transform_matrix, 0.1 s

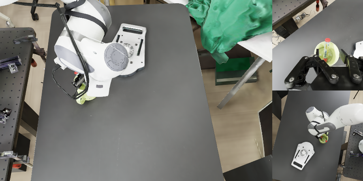R 415 0 144, -41 36 -84, 67 75 -1, 58. Camera 577 -449 910, 3 44 -90, 100 -6 1
matrix: -0.621 0.666 -0.413 0.415 0.559 0.746 0.362 0.000 0.549 -0.006 -0.836 0.144; gripper: 0.058

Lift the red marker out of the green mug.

matrix: -0.625 0.661 -0.416 0.411 0.554 0.751 0.360 0.004 0.550 -0.005 -0.835 0.142; gripper: 0.038
